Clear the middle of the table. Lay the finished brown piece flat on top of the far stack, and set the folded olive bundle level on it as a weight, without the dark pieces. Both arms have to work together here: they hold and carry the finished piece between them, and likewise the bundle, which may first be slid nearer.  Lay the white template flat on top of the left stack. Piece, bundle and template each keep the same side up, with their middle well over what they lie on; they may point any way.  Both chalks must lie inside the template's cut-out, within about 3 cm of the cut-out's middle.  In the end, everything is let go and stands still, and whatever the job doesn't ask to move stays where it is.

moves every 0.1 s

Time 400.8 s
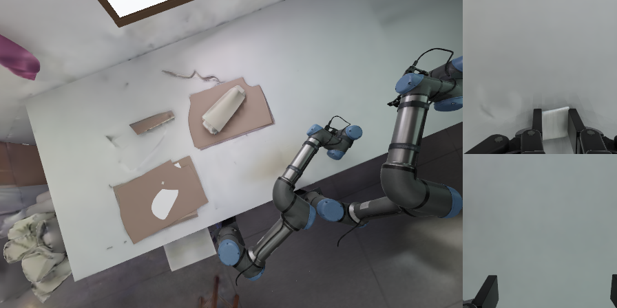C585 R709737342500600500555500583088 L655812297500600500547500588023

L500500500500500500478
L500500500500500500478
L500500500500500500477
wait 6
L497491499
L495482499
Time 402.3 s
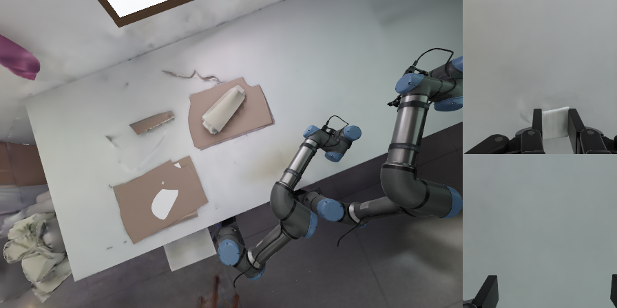C585 R709737342500600500555500583088 L643799293499600500547500588023

L450466487
L450465488
L450465487
L450465487
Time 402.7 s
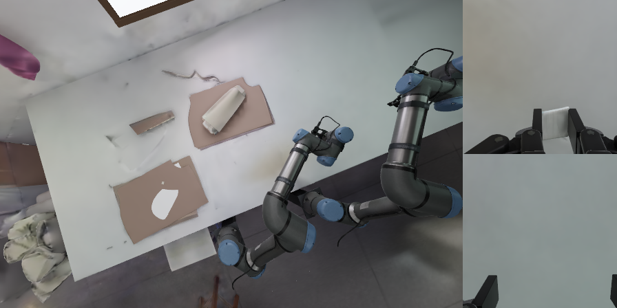C585 R709737342500600500555500583088 L625786289499600500547500588023

L450465487
L450465487
L450466487
L451466487
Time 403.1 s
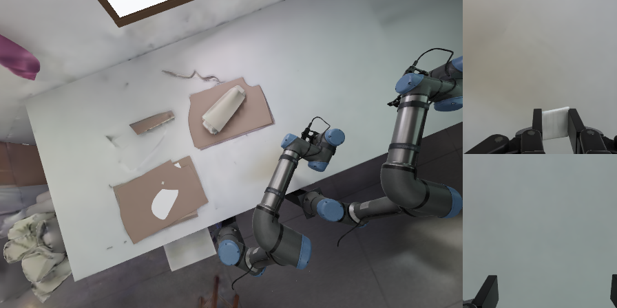C585 R709737342500600500555500583088 L609775284500600500547500588023

L456469489
L461473490
L477486494
L490495497
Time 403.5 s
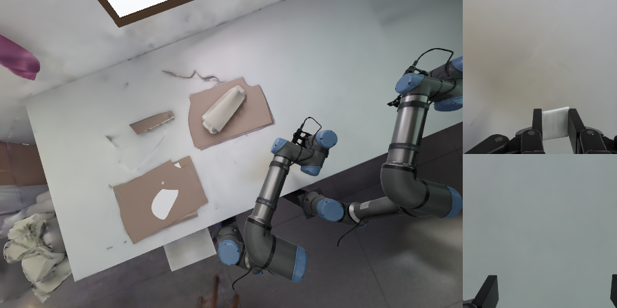C585 R709737342500600500555500583088 L595765281500600500547500588023

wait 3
L495502503
L482505510
L460509520500499500490
L438513530500497500490
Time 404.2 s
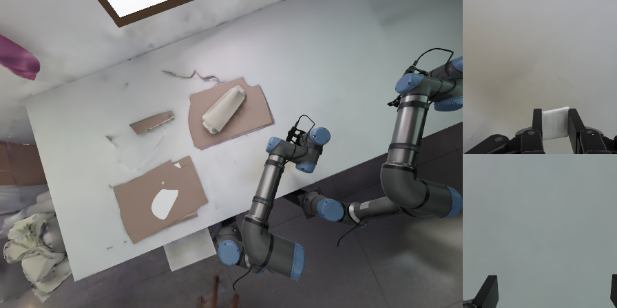C585 R709737342500600500555500583088 L589767284500600500547500588023

L417515535500496500490
L398518537500496500490
L380521534500497500490
L364523528500496500490
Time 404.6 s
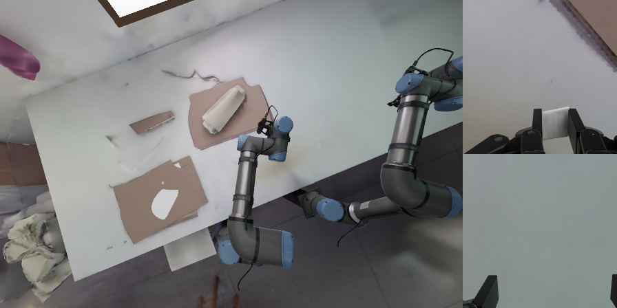C585 R709737342500600500555500583088 L554773297500600500542500591023

L353525517500495500490
L345526504500494500490
L400516498500497500490
L398517488500497500490
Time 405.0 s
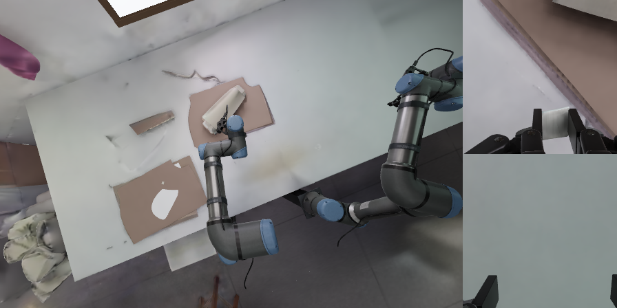C585 R709737342500600500555500583088 L501783301500600499537501593023

L384520476500496500490
L397518477500496500490
L404516468500496500490
L395519455501496500490
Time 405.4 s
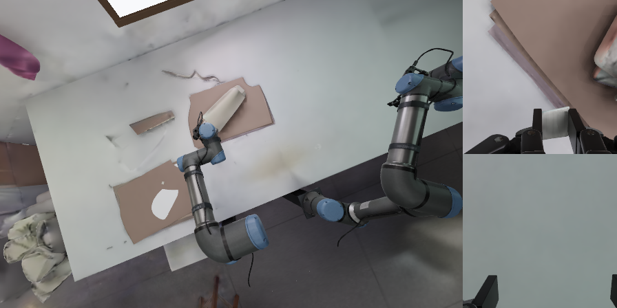C585 R709737342500600500555500583088 L463789291500600499532501595023

L407516459500496500490
L417516453500497500490
L414517441500497500490
L390524415500495500490
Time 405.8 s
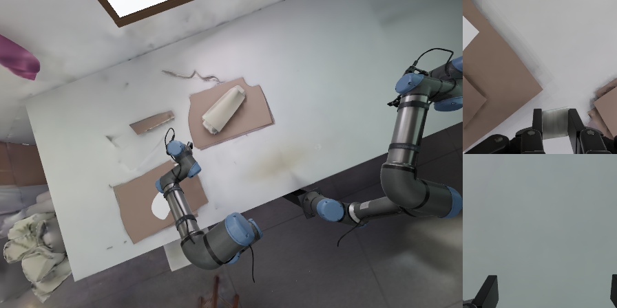C585 R709737342500600500555500583088 L427797271500600499528500596023

L407521414501495500490
L423519416500495500490
L438516421500496500490
L453513431500497500490
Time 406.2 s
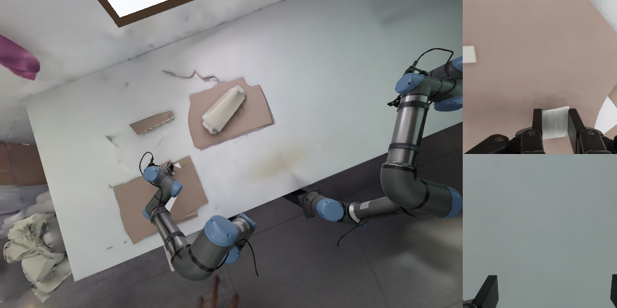C585 R709737342500600500555500583088 L400804241500600500522500598023

L465510442
L476508457500498500490
L486504474
L494502488
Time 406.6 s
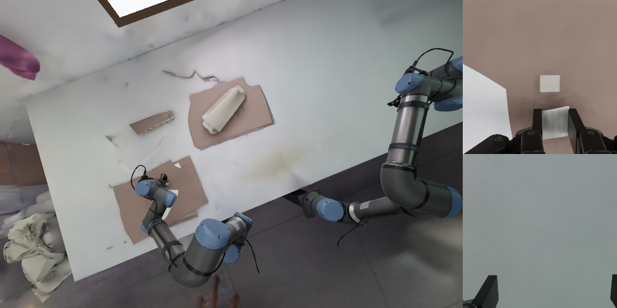C585 R709737342500600500555500583088 L391806227500600500520500598023

L498500497
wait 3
L500501499
L500502500
L500503500
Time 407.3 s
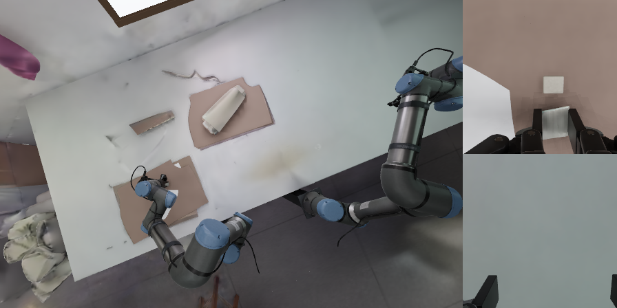C585 R709737342500600500555500583088 L391806227500600500520500598023

L500503500
L500503499
L501503499
L501504499
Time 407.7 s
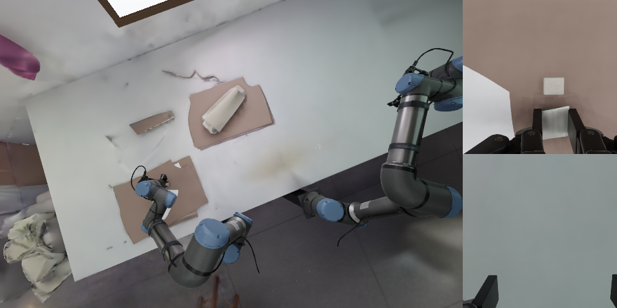C585 R709737342500600500555500583088 L391807227500600500520500598023

L501504500
L500505500
L500504500
L501504500
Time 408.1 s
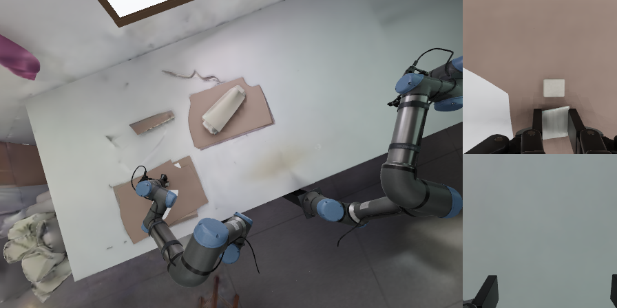C585 R709737342500600500555500583088 L391808227500600500520500598023

L501503499
L501503499
L500502500
hold
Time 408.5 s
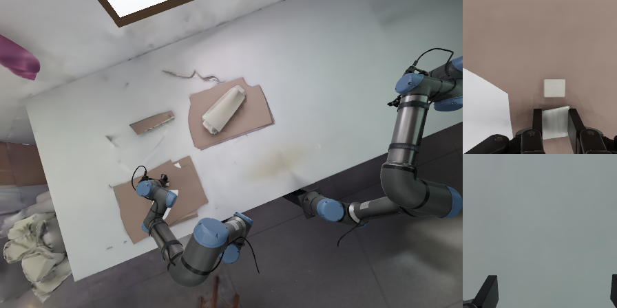C585 R709737342500600500555500583088 L391809227500600500520500598023

hold
hold
hold
L500500500500500500540
L500499500500500500540
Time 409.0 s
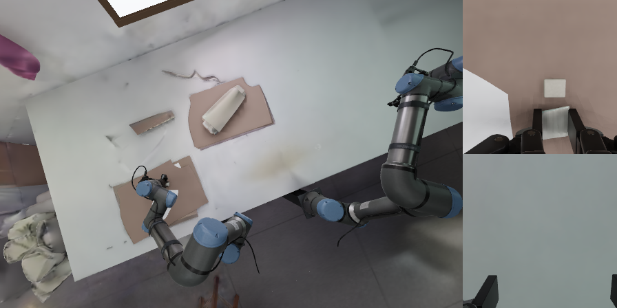C585 R709737342500600500555500583088 L391809227500600500520500598027

L500499500500500500540
L500499500500500500540
L501491500500500500540
L501482500500500500530
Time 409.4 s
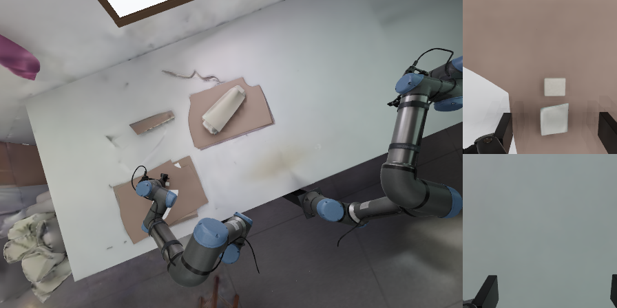C585 R709737342500600500555500583088 L391807227501600500520500598077

L508468499500500500517
L514461497
L523453496
L526451495
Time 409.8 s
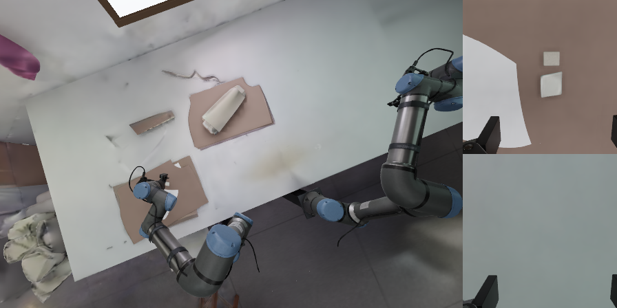C585 R709737342500600500555500583088 L397793226500600500520500598088

L529449495
L528449494
L524455495
L521460496
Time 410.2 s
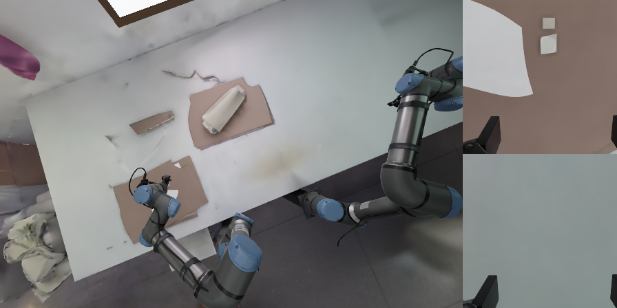C585 R709737342500600500555500583088 L406776223501600499520500598088

L512477498
L505489500
hold
hold
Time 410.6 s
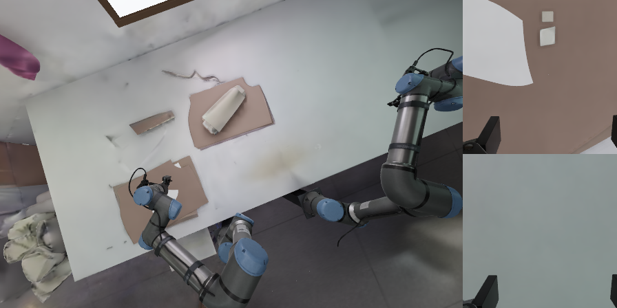C585 R709737342500600500555500583088 L408771223500600500520500598088

hold
hold
hold
hold
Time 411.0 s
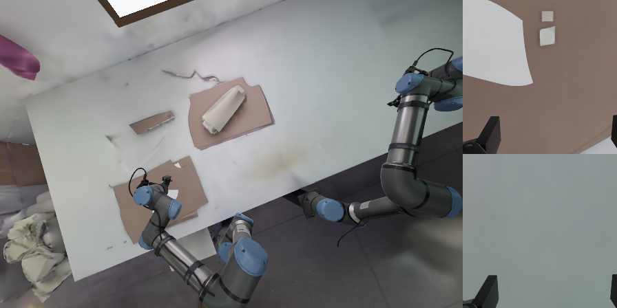C585 R709737342500600500555500583088 L408771223500600500520500598088

hold
hold
hold
hold
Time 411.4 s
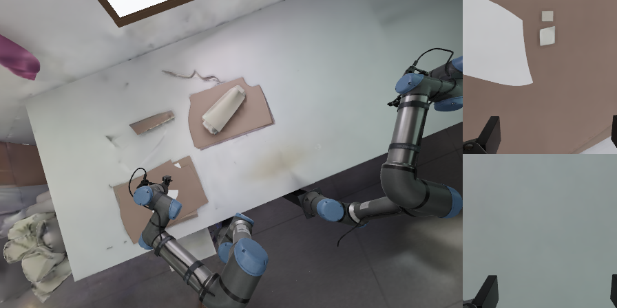C585 R709737342500600500555500583088 L408771223500600500520500598088

hold
hold
hold
hold
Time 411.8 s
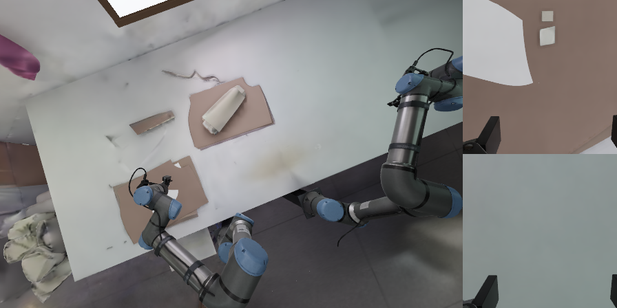C585 R709737342500600500555500583088 L408771223500600500520500598088

done
